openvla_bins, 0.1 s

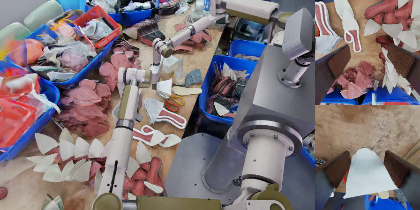R -10 -125 1291, -3 58 82, 26 -78 57, 59. L -108 82 916, 0 58 82, -45 73 -52, 68. Camera 1073, 0 -58 -81

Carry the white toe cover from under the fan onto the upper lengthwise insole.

129 126 121 128 136 139 98 128 128 128 128 128 128 205
